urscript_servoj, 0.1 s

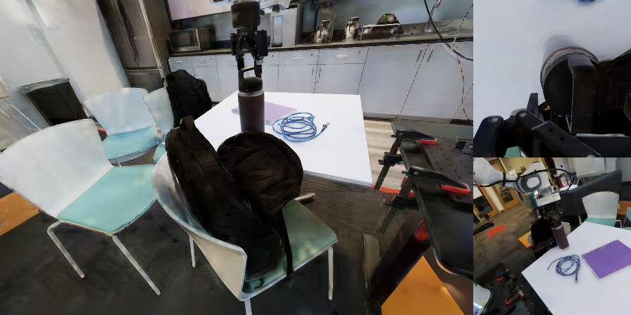R joints 5 23 -8 -102 4 124 -61, 646 -14 259, -1 0 -100, -83 56 1, 88. Camera 405 557 378, 40 -72 -56, -90 -43 -10
servoj([0.0955, 0.3944, -0.1333, -1.7767, 0.0623, 2.1565, -1.0600])
rq_move(0)

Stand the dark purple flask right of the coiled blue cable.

servoj([0.0956, 0.3923, -0.1345, -1.7797, 0.0590, 2.1549, -1.0608])
